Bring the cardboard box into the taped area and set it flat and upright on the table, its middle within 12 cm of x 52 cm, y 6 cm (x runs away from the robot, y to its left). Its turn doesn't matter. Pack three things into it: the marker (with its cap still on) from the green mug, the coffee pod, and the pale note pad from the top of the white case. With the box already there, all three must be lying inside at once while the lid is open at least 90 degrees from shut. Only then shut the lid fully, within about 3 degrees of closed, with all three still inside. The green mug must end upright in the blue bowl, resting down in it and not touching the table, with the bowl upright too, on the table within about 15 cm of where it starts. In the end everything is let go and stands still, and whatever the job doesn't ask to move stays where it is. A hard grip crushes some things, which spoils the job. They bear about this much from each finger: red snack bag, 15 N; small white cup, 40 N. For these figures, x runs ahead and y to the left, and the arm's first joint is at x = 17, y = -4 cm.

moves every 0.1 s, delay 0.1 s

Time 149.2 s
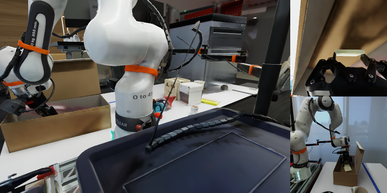C517 R398585414521593529414503551077e456431388

R493501501500500503512
R496502500
R498502500
hold
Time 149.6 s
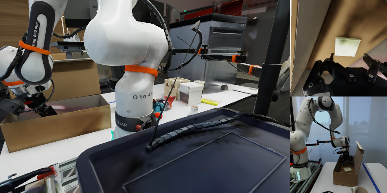C517 R396585414518594529414501551089e456431389

hold
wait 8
R500488500
R500476500
R504456501500501500500
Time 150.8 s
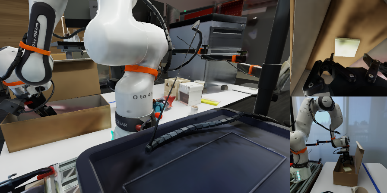C517 R395585414518594529414500552089e457430388

R509438502
R530428508501504498482
R550425514502506497482
R574435521502510496486
